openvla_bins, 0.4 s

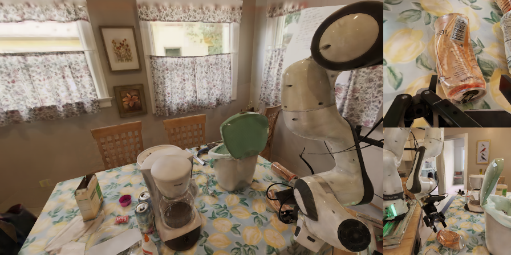R 420 350 685, 15 31 94, 95 -30 -6, 80. Camera 662, -7 -93 -36

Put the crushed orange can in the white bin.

127 136 133 128 128 128 231
